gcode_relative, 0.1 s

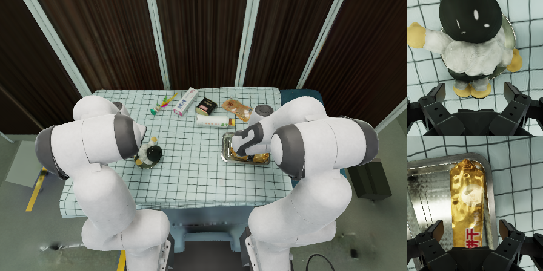R 397 -221 70, 0 0 -100, -97 25 0, 80. L 435 345 64, 0 0 -100, -97 22 0, 85. Camera -154 18 1123, 52 -1 -85, -3 -100 -1

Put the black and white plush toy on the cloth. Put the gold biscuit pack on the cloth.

T1 G91 G1 X-0.2 Y0.1 Z-3.1 A0.0 B0.0 C0.0 S80.0
T2 G91 G1 X0.1 Y-0.1 Z-3.6
